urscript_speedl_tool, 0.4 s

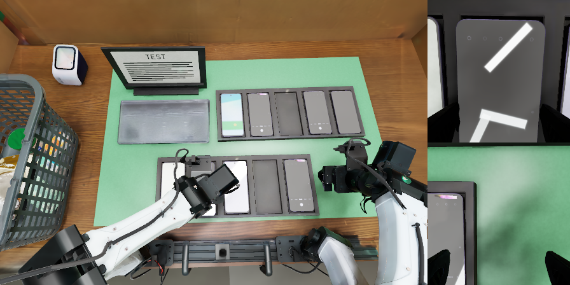R 359 697 145, -1 94 33, 100 0 3, 89. L -33 741 114, -1 95 30, 100 0 1, 75. Camera 791, 0 94 33, 100 0 0

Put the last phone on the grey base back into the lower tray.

speedl(in_tool([0.000, 0.000, 0.000, 0.00, 0.00, 0.00]), a=5) # right
rq_move(17) # right
speedl(in_tool([0.001, 0.000, 0.001, -0.01, 0.01, 0.01]), a=5) # left
rq_move(83) # left
